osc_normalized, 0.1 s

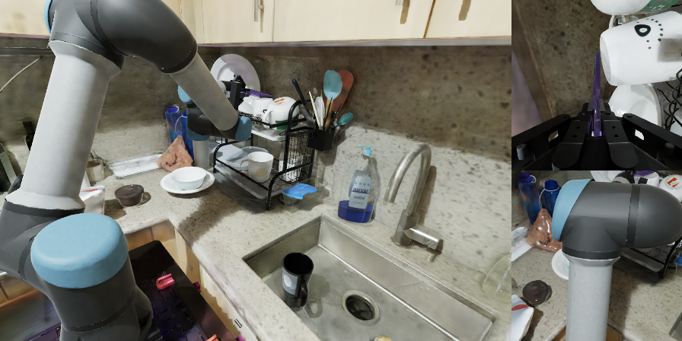R 659 377 562, 98 18 -11, -13 9 -99, 4. Camera -14 -401 700, 62 66 -42, 73 -68 3

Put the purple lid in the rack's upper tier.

[0.000, 0.000, 0.000, 0.000, 0.000, 0.000, -0.04]
